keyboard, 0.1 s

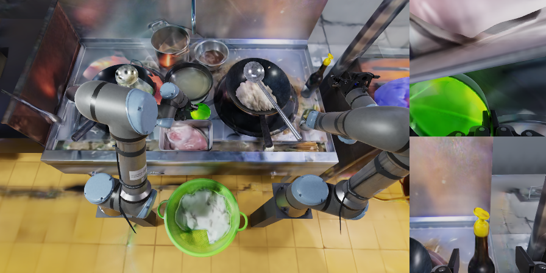R 630 870 743, 0 33 94, 100 0 0, 66. L -62 1132 707, 27 93 27, -94 18 30, 5. Camera 1202, 1 90 43, 100 -1 0

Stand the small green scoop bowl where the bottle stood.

R> x1 L> z25
